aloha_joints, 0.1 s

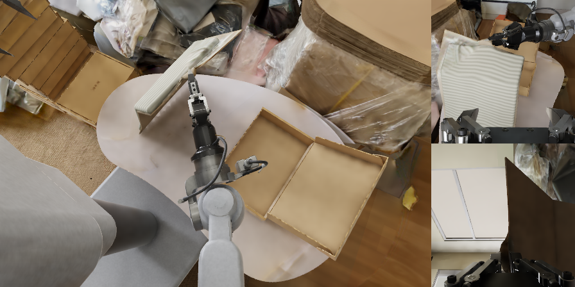R joints -78 52 0 111 108 -13 -20, 380 16 343, 63 77 9, 6 7 -100, 10. L joints 147 -38 -104 -121 -49 -1 73, 215 294 422, 28 -78 -57, -94 -35 2, 88. Camera 165 -218 850, 23 18 -96, 61 -79 0
[2.570, -0.664, -1.811, -2.104, -0.853, -0.013, 1.275, 1.00, -1.357, 0.906, 0.002, 1.943, 1.880, -0.222, -0.346, 0.11]

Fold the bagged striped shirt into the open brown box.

[2.570, -0.664, -1.811, -2.104, -0.853, -0.013, 1.275, 1.00, -1.398, 0.834, 0.121, 1.982, 2.008, -0.294, -0.393, 0.00]
